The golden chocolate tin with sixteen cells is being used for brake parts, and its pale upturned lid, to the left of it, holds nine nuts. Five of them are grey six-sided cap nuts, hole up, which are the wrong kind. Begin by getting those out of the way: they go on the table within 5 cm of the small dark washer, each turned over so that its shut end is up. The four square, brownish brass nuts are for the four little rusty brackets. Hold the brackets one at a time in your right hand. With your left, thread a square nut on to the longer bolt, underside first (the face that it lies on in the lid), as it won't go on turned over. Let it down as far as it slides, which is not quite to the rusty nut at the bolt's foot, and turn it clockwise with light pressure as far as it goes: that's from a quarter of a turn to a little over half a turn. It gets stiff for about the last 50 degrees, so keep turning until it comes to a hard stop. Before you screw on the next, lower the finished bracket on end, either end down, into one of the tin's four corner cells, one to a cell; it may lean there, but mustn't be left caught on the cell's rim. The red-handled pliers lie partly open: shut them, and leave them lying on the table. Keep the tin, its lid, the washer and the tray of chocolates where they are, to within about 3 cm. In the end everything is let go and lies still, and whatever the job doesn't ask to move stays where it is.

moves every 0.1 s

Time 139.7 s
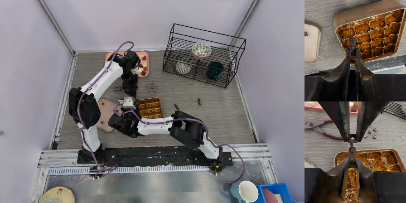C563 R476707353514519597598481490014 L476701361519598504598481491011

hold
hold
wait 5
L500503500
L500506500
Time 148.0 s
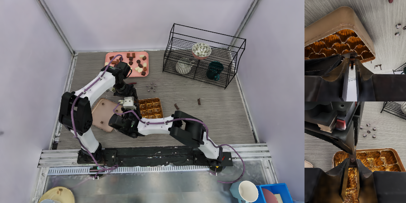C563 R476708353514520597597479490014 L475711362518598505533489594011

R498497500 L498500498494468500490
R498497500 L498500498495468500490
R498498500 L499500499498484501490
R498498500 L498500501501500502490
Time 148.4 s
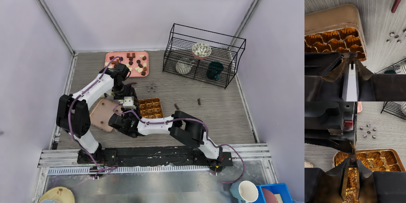C563 R476707353514520597597480490014 L475710362519598506511492599011

L498501502503513503490
L498500503504521503490
L499500503505526504490
L499501502504529504490
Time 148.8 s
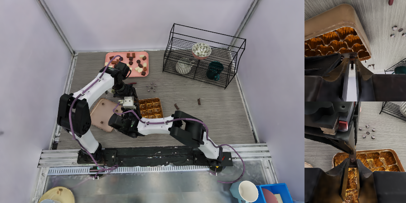C563 R476707354515519597597480489014 L475710362520598507529488595011

R498501499 L499501502505530504490
R498501499 L499500501505530504490
R498501499 L499500501505530504490
R498501499 L499500501505530504490
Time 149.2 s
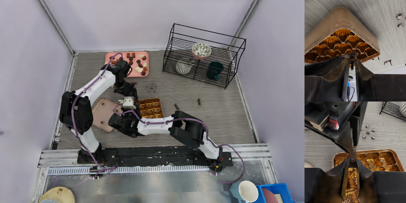C563 R476706354515519597597480489014 L476710363520598507554483582011

R498502499 L499499501505530504490
R499502499 L499499501505530504490
R499502499 L499499501505530505490
R500503499 L499499501505531505490
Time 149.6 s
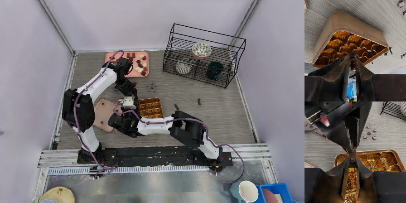C563 R476706354514518597598482489014 L476709363521597506574480564011

R500503499 L500500501506531505490
R501503499 L501500501506532505490
R501503499 L501500501506532505490
R501503499 L501500501506532505490
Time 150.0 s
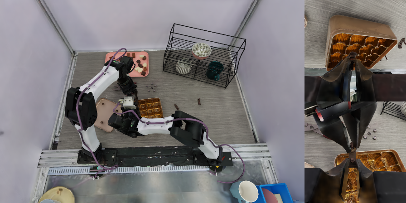C563 R475706354514518597598482489014 L476709363522597505589478540011

R501503499 L501500500506532505490
R501503499 L501499500507532505490
R501503499 L501499500507532505490
R501503499 L501499500507532505490
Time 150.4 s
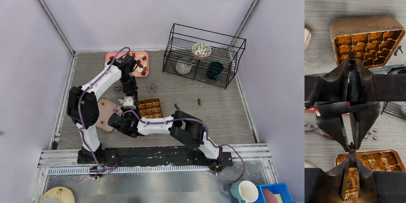C563 R475706354514519597598482489014 L477709363523597505597477512012

R501503499 L501499500506532505490
R501502499 L501499500506532505490
R501502499 L501498499506532505490
R501502499 L501498499507532505490
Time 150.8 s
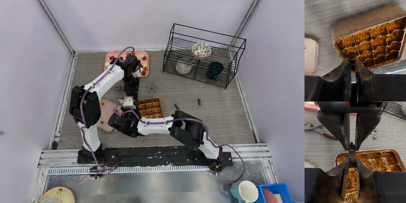C563 R475706354514519597598481490014 L477709362523597504596478483012

L501498499507532505490
L501498499507532505490
L502497500507532505490
R502501501 L502497500506532505490
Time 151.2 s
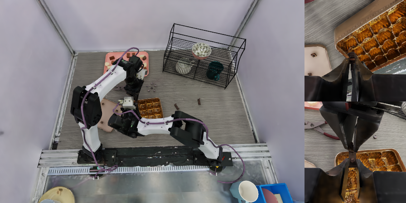C563 R475707353513519597598481490014 L478710362522597504587482455012

R502501501 L501497500506532504490
R502501501 L501497500506532504490
R502501501 L501497500507532504490
R502500501 L501497499507532504490
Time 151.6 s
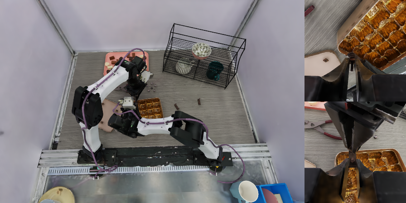C563 R475707353513520597598481491014 L478710361522598502572485432012

R502500501 L501497499507532504490
R502500501 L501496499508533504490
L500495499508533503490
L500495499508533503490
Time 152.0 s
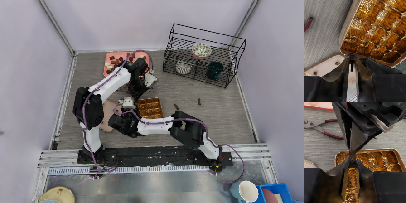C563 R475707353513520597598481491014 L478710360521598500549490414012

L500495499508533503490
L500495499509533502490
L499495499509533502490
L499495499509533502490
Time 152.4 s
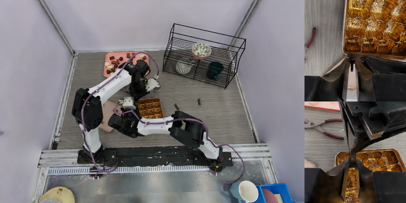C563 R475707353513520597598481491014 L478710360521598499523495403012

L499495499509533503490
L499495499509533503490
L499495499509533503490
L498495499509533503490
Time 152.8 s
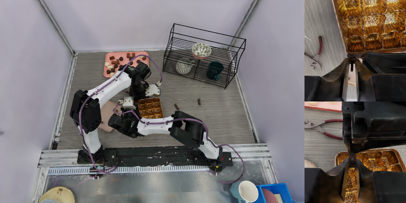C563 R475707353513520597598481491014 L478710359520598499494500400012

L498495499509533503490
L498495499509533503490
L498495499507525503490
L498495500505516503490
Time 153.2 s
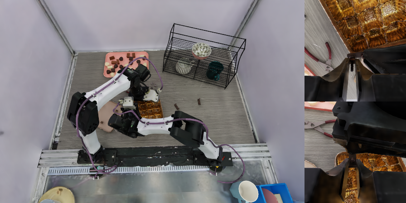C563 R475707353513520597598482490014 L477710359520598499471505404011

L500500500500500500490
L500500500500500500490
hold
hold
